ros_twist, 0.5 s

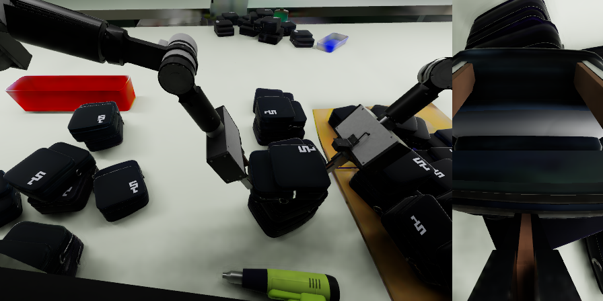R 495 -206 172, -16 50 -85, 98 18 -8, 0. L 457 -7 182, 8 -43 -90, 98 17 0, 61. Base. Head 6 47. Camera 132 8 612, 68 8 -73, 11 -99 0

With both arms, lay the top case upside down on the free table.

right_twist: {linear: {x: 0.001, y: -0.009, z: 0.038}, angular: {x: 0.01, y: 0.01, z: -0.04}}
right_gripper: {position: 0.000}
left_twist: {linear: {x: 0.004, y: -0.003, z: 0.040}, angular: {x: -0.03, y: 0.00, z: -0.02}}
left_gripper: {position: 0.061}
cmd_vel: {linear: {x: 0.000, y: 0.000}, angular: {z: 0.005}}
head: {pan: 0.00, tilt: 0.00}
